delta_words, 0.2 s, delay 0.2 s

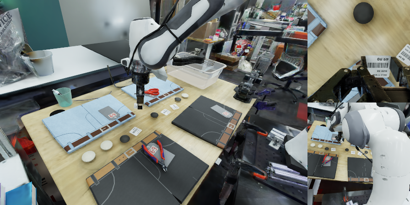R -35 394 561, 1 100 -1, 6 -1 -100, 42. Camera 481, 4 56 83, 100 -7 0

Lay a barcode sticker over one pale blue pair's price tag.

R left 62 up 15 away 23 cw 22 close 40
